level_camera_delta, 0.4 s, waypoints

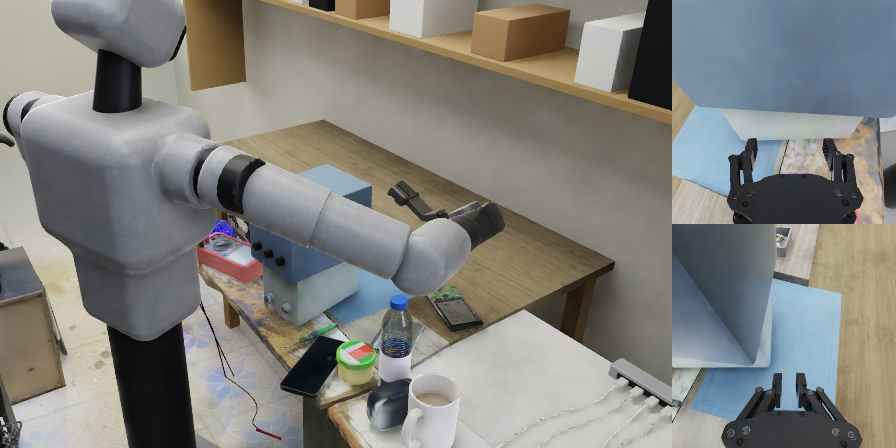R 105 752 1246, -58 62 53, 68 1 73, 16. L -114 738 1290, 67 48 -56, -67 8 -74, 72. Camera 831, 0 47 88, 100 -1 0

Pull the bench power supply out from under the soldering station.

R482493452502501502484 L500501500500500500500
